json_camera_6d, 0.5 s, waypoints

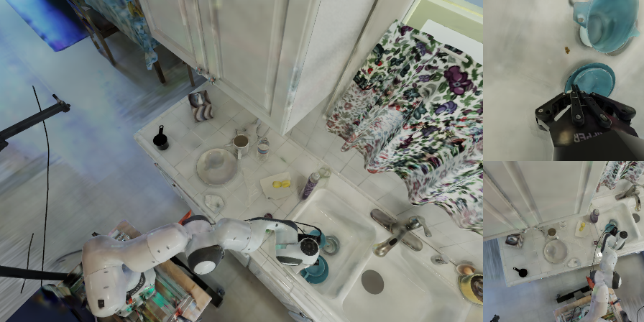R 320 520 1279, 15 54 83, 97 7 -22, 3. Camera 1438, 0 -45 -89
{"arm": {"position": [0.320, 0.520, 1.279], "rotation": [0.176, -0.839, 0.514, 0.973, 0.070, -0.220], "gripper": 0.003}}

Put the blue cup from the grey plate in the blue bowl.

{"arm": {"position": [0.320, 0.520, 1.278], "rotation": [0.178, -0.839, 0.515, 0.972, 0.070, -0.223], "gripper": 0.018}}
